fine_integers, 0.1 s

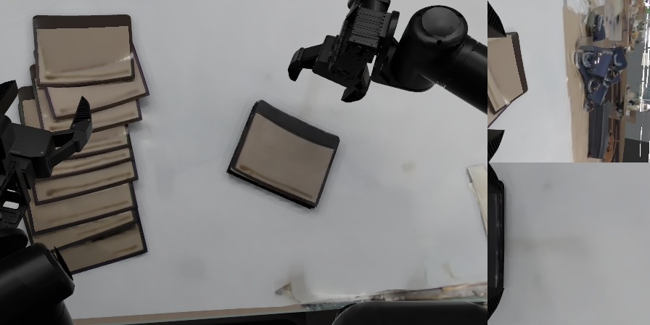R 533 -122 90, 5 -2 -100, -39 -92 0, 94. L 472 338 196, 93 -24 -29, -24 -97 3, 94. Camera 151 198 863, 28 -20 -94, -6 -98 19
53306,-12186,8964,30714,-6233,860,9440,47151,33827,19645,23815,-2698,17637,9440

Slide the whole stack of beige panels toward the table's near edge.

53224,-12084,8441,30726,-6200,871,9440,47151,33827,19645,23815,-2698,17637,9440
